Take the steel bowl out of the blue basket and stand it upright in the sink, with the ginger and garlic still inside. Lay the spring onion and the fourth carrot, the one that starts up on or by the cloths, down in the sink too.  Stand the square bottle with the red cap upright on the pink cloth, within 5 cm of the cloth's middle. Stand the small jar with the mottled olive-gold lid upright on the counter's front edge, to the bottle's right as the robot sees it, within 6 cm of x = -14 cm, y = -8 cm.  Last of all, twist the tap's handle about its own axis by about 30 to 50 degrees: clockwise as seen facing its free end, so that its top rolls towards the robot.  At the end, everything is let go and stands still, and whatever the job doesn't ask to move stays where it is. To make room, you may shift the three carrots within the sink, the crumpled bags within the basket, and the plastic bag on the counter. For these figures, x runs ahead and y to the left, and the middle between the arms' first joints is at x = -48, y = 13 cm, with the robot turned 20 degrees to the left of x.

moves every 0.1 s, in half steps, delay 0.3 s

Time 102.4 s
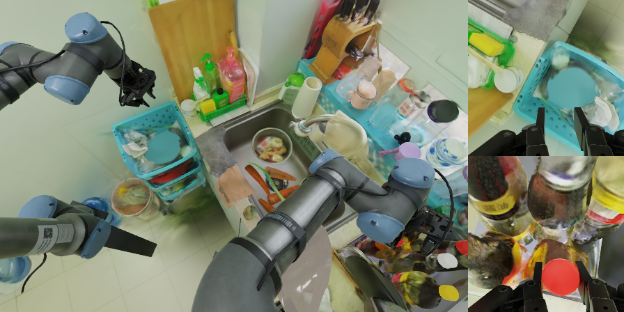C563 R620687273531588465426500433033 L427662385513598517447521418030

R500482500
R497472504
R497464508
R497464511
R497468508
R497470511
R495468512
R495466516
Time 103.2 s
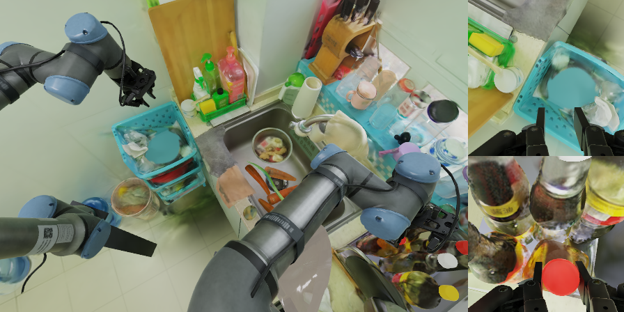C563 R619682274531588465426499433033 L427662385513598517447521418030

R494466514
R496468514
R495466512
R496466514
R495474512
